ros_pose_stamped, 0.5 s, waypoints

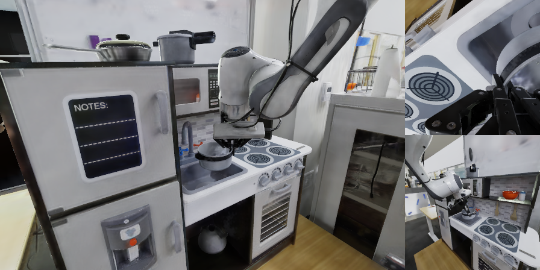R 644 -97 70, 31 -24 -92, 60 80 -1, 6. Camera 157 332 342, 80 -51 -30, -55 -84 -4
pose: {position: {x: 0.6444, y: -0.0968, z: 0.0703}, orientation: {x: 0.309, y: 0.930, z: -0.066, w: 0.189}}
gripper: {position: 0.0060}

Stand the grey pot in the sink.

pose: {position: {x: 0.6614, y: -0.0593, z: 0.0213}, orientation: {x: 0.215, y: 0.962, z: -0.035, w: 0.167}}
gripper: {position: 0.0001}
